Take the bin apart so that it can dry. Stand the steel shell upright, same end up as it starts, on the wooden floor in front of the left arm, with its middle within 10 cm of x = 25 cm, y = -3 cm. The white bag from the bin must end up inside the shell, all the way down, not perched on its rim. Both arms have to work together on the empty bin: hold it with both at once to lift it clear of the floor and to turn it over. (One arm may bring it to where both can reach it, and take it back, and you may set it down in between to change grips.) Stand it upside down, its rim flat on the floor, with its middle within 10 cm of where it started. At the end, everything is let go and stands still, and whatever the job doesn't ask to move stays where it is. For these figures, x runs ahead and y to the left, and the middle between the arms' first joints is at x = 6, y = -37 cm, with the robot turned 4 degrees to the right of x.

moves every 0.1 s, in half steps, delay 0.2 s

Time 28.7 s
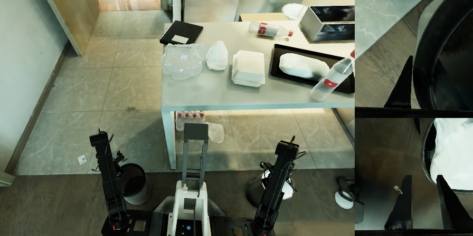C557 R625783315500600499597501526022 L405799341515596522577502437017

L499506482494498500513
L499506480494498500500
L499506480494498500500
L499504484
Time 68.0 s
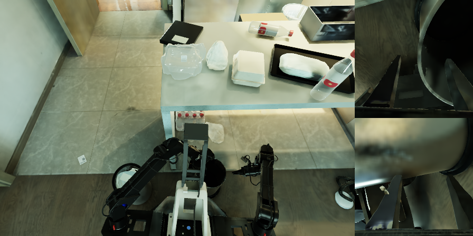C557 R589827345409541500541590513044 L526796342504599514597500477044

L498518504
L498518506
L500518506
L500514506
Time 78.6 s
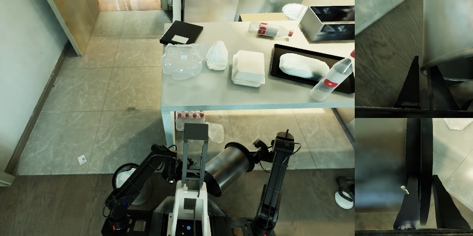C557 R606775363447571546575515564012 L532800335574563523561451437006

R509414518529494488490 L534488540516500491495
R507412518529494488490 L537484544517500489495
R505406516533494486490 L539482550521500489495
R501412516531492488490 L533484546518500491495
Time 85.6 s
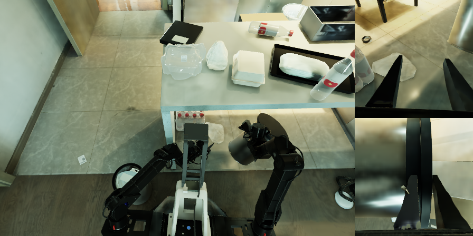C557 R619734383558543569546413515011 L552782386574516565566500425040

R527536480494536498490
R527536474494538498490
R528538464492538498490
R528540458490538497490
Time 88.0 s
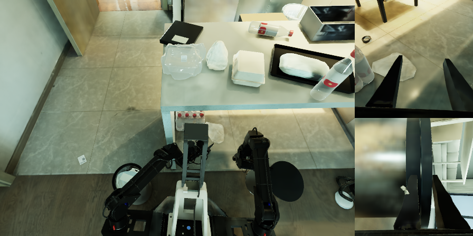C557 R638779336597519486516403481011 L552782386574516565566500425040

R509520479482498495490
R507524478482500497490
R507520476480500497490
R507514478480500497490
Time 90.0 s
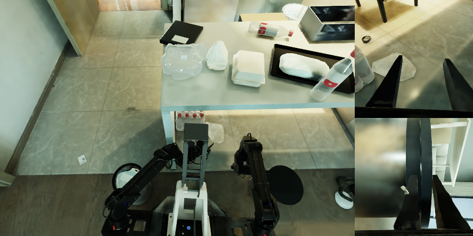C557 R639789334598512488511401490011 L552782386574516565566500425040

R499506486494504500490
R499504490494502502490
hold
hold
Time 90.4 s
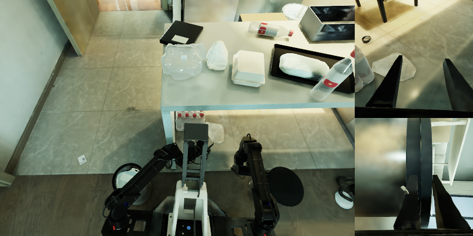C557 R639790333598512486511401492011 L552782386574516565566500425040

hold
hold
hold
hold
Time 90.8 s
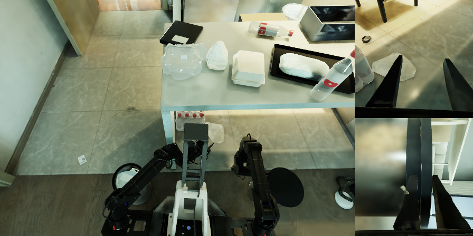C557 R639790332598513486512401493011 L552782386574516565566500425040

R490506509500500500514
R481512515500500500505
R471518526498496498506
R470520530498494498500
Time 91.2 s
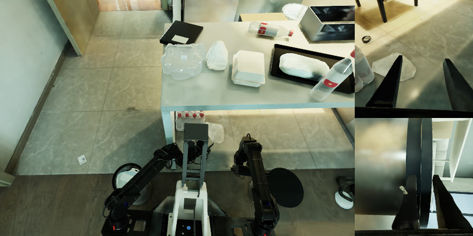C557 R638791331598513483512401492013 L552782386574516565566500425040

R472518532498492498506
R476516527500492498500
R479508525500492508522
R481504525503494518520
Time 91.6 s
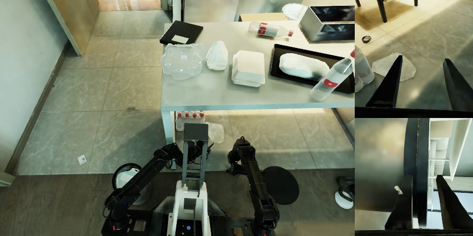C557 R632795334598513482512401493022 L552782386574516565566500425040

R480492529511494521527
R480488529513494521518
R479486525512494525510
R479484523510494529500
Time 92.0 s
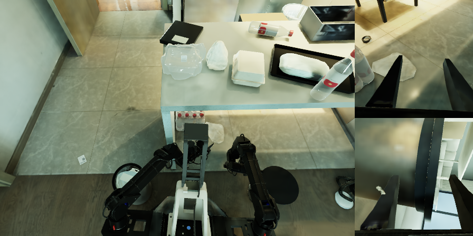C557 R628798337596524482523403494050 L552782386574516565566500425040

R483462523512496529500
R487446519512496529500
R491424517512498531500
R497408512512498531500
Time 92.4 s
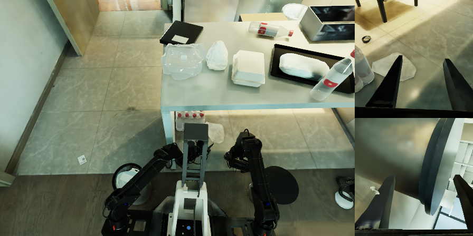C557 R623796340586549484548413490060 L552782386574516565566500425040

R501400510512498529500
R506398508512500527500
R508434506507500514500
R512466503
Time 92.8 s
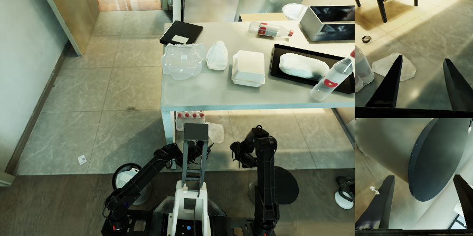C557 R620784341571569487568428487060 L552782386574516565566500425040

R510492495498500494500
R510492497500500492500
R510492499500498494500
R510492499500498494500
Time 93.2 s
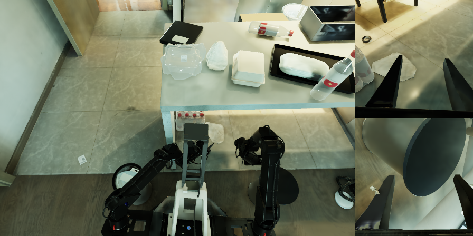C557 R620776342565576490574435484060 L552782386574516565566500425040

R508494500
R504496500
hold
hold
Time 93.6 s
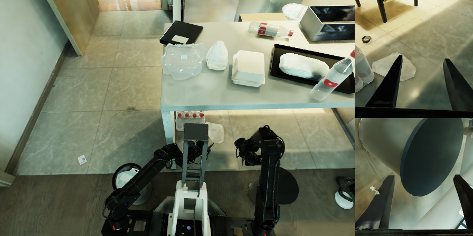C557 R621776342566574489573433485060 L552782386574516565566500425040

hold
hold
hold
hold
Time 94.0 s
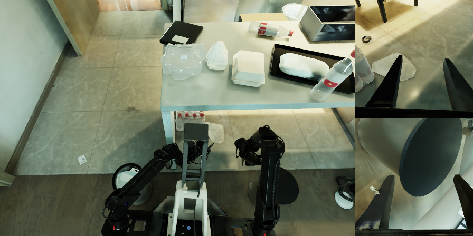C557 R621776342566574489572433485060 L552782386574516565566500425040

hold
hold
hold
hold
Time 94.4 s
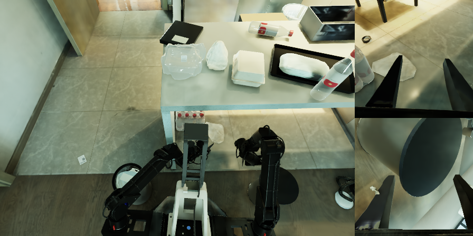C557 R621776342567574489572433485060 L552782386574516565566500425040

hold
hold
hold
hold
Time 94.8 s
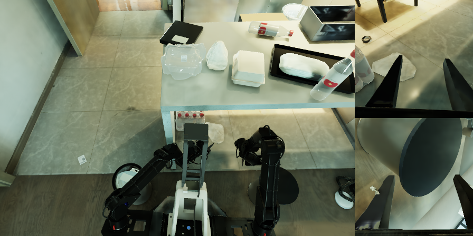C557 R621776342567574489572433485060 L552782386574516565566500425040

done
